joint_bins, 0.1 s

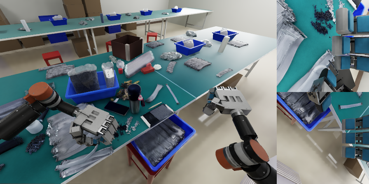R joints 115 -82 44 102 -56 -62 -120, 561 -384 162, 15 -5 -99, -73 67 -14, 41, tips -99 -62 138, -102 -116 138, -77 -133 135, -51 -149 132. L joints -140 -66 -44 78 52 78 80, 399 180 93, 4 1 -100, 16 -99 0, 0, tips -98 74 130, -83 88 115, -48 87 88, -24 102 78. Torso joints 487. Base. Head 0 41. Camera 126 2 652, 75 0 -66, 0 -100 1

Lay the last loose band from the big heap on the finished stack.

128 128 128 128 128 128 128 77 128 128 128 128 128 128 128 128 128 128 128 128 128 125 129 124 130 128 130 0 128 128 128 128 128 128 128 128 128 128 128 128 128 128 128 128 128 128
